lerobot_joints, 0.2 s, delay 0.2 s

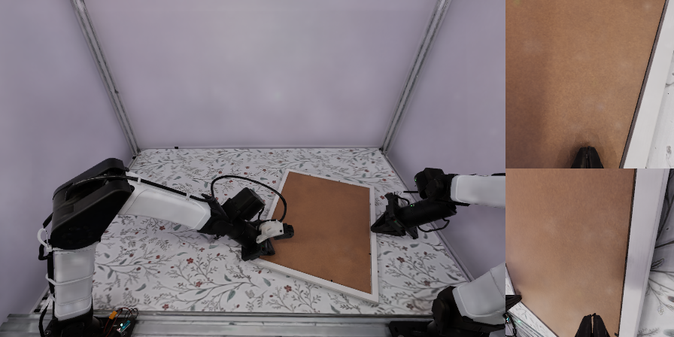R joints -9 85 44 -41 -37 13, 261 -337 62, 21 58 -79, -26 -74 -62, 0. L joints -58 115 67 -8 18 25, 204 -30 27, 3 -62 -79, -100 -2 -2, 0. Camera -179 3 650, 77 2 -63, 2 -100 -2
{"right_j1.pos": -9.3, "right_j2.pos": 84.7, "right_j3.pos": 43.6, "right_j4.pos": -41.5, "right_j5.pos": -37.4, "right_j6.pos": 12.6, "right_grip.pos": 0, "left_j1.pos": -58.3, "left_j2.pos": 114.8, "left_j3.pos": 67.3, "left_j4.pos": -8.1, "left_j5.pos": 17.9, "left_j6.pos": 24.7, "left_grip.pos": 0}

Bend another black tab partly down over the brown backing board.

{"right_j1.pos": -12.2, "right_j2.pos": 92.1, "right_j3.pos": 48.8, "right_j4.pos": -42.1, "right_j5.pos": -36.8, "right_j6.pos": 8.3, "right_grip.pos": 0, "left_j1.pos": -58.3, "left_j2.pos": 115.6, "left_j3.pos": 67.0, "left_j4.pos": -10.3, "left_j5.pos": 17.4, "left_j6.pos": 25.0, "left_grip.pos": 0}
